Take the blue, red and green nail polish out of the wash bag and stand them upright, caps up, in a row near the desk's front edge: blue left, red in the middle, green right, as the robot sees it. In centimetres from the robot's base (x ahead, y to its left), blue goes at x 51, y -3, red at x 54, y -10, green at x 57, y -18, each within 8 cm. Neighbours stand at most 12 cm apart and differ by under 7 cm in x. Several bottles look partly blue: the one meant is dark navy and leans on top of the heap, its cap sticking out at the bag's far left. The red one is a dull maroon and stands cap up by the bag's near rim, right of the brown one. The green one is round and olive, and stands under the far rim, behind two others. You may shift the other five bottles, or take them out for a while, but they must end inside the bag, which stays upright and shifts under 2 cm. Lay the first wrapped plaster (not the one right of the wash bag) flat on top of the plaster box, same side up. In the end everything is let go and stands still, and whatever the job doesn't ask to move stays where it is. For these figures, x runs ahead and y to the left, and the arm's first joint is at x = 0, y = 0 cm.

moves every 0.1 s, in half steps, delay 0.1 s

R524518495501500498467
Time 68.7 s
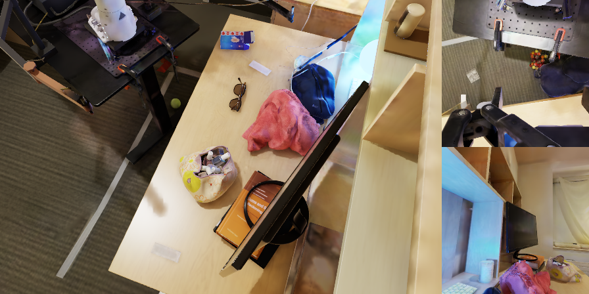C563 R447684500472596493553521582087e359612558

R546538492501502496467
R567554490502502494470
R559550494502504497481
R564554495502506497491
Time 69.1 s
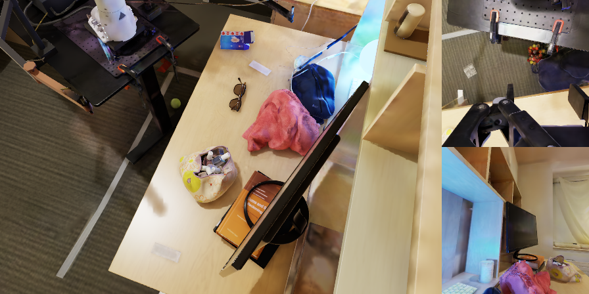C563 R452688499475597493553519583058e362610556

R570554493502506497500
R579558491502508494500
R565548493501508496500
R568548493502508497500
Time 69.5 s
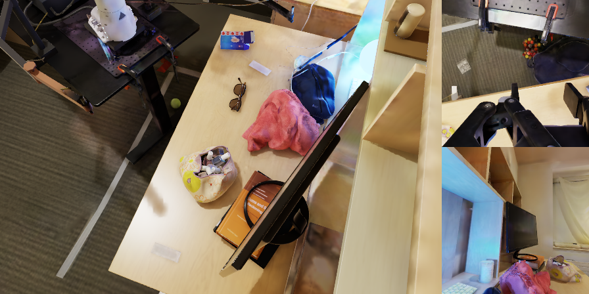C563 R461696497478597494554517582054e369606551

R572550491501508496500
R581552488502508494500
R569540491502508497500
R573542489502508497500
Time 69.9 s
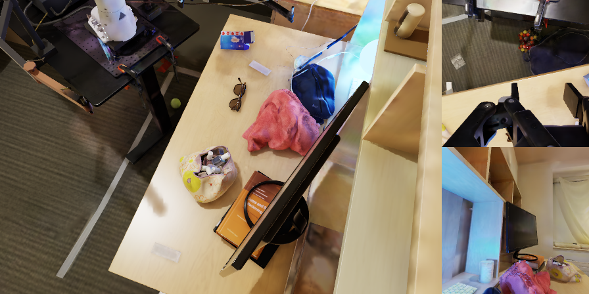C563 R470704496480598494555516582054e377603546

R578544489504508495500
R587552487502508494500
R571542488502506497500
R574546488502506497500
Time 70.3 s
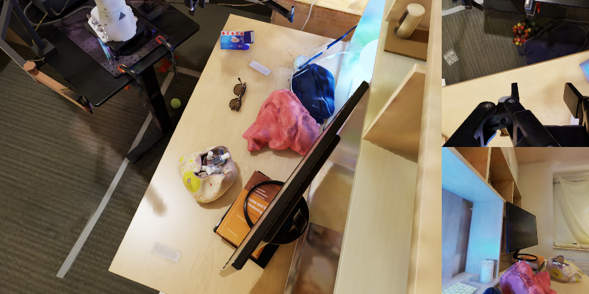C563 R479712495483598495557514581054e386601540

R579548484502506497500
R586552482501508496500
R570542483500506497500
R574546481500506497500
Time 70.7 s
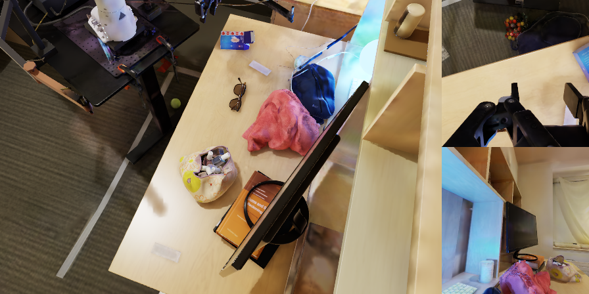C563 R488719494486599497559510580054e396600534

R578548479501506496500
R587554477499506494500
R572544481500506497500
R573548482500506497500
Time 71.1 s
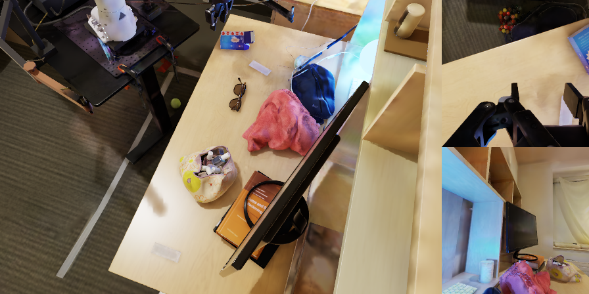C563 R497726492489599498560508579054e406601527

R579550481501506496500
R587556480499506494500
R573546482499504494500
R578550483501504496500
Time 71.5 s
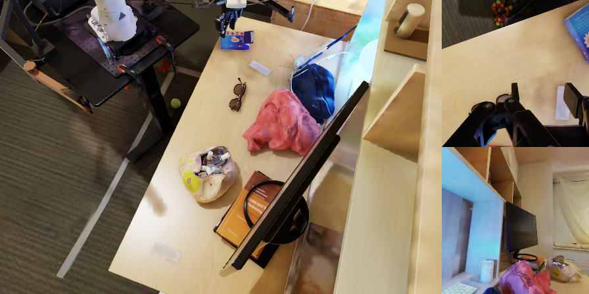C563 R506734490491600499562507578054e415604520

R580552483501506496500
R589556481499506494500
R576546485499506494500
R578550486501504496500
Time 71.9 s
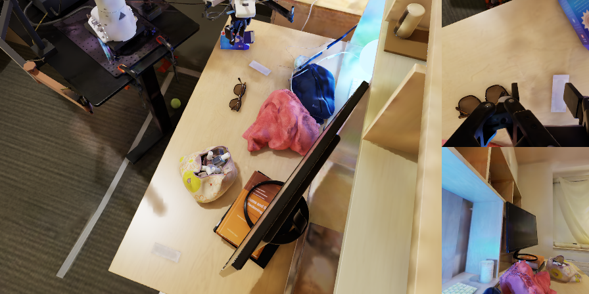C563 R515741488494600499563504578054e424608513

R582552487501504496500
R591556485499506494500
R575548486499506494500
R574556488499506494500
